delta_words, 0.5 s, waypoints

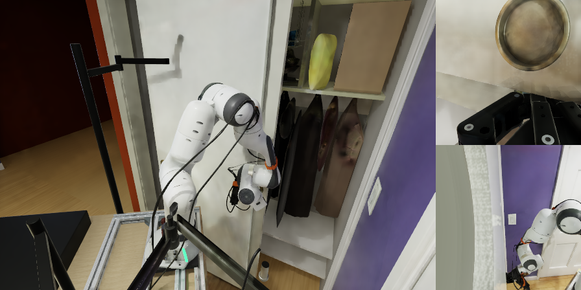R 218 765 985, 29 51 81, 20 -86 47, 0. Camera 747, 0 44 90, 100 0 0

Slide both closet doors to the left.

R left 102 up 5 away 59 tipaway 2 ccw 7 tipleft 1 close 1
